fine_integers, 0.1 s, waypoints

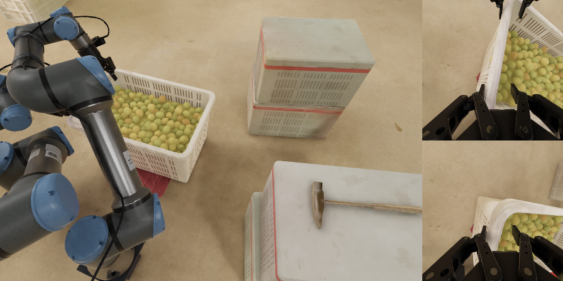R 523 303 277, 5 -43 -90, 46 -79 40, 56. L 307 244 287, 52 -13 -84, 45 -80 40, 56. Camera 42 -585 1073, 48 32 -82, 56 -83 0
52261,30289,27750,26174,6508,-749,5602,30682,24373,28682,26394,8157,6900,5605

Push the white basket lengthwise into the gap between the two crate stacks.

52404,30145,28008,26183,6524,-736,5640,30715,24147,28367,26413,8162,6899,5621
